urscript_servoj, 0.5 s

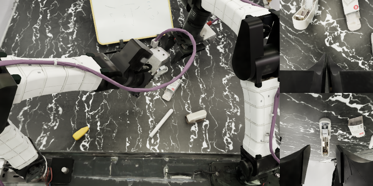R joints 19 131 114 -76 -15 79, 381 -96 75, -12 22 -97, -86 -50 0, 49. L joints -50 96 57 -14 -2 -2, 258 4 61, 42 -44 -79, -74 -67 -1, 0. Camera -108 7 707, 47 0 -88, 2 -100 1
servoj([0.3283, 2.2921, 1.9941, -1.3212, -0.2560, 1.3722]) # right
rq_move(116) # right
servoj([-0.8767, 1.6677, 0.9986, -0.2477, -0.0307, -0.0329]) # left
rq_move(255) # left

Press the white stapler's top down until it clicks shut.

servoj([0.3324, 2.2921, 1.9941, -1.3220, -0.2560, 1.3722]) # right
rq_move(114) # right
servoj([-0.7171, 1.6355, 0.9166, -0.0052, 0.2123, 0.1762]) # left
